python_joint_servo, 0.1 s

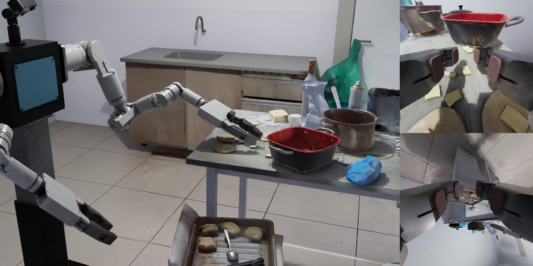R joints 119 -84 80 111 36 -99 -17, 554 -258 -64, 44 51 -74, -70 71 8, 53. L joints -100 -73 103 -110 -4 51 -16, 826 490 47, 92 -8 -39, -10 -99 -3, 50. Torso joints 342. Base. Head 20 57. Camera 1310 -1274 734, -37 86 -34, 92 40 0
right.servo_j([2.077, -1.468, 1.393, 1.931, 0.627, -1.730, -0.291])
right.gripper.move(0.053)
left.servo_j([-1.750, -1.270, 1.789, -1.927, -0.072, 0.883, -0.287])
left.gripper.move(0.050)
torso.move(0.342)
base.move(0.000, 0.000, 0.000)
head.move(0.350, 0.998)

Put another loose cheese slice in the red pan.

right.gripper.move(0.058)
left.servo_j([-1.728, -1.277, 1.774, -1.926, -0.072, 0.853, -0.273])
left.gripper.move(0.057)
base.move(0.000, 0.000, 0.004)
head.move(0.349, 0.997)
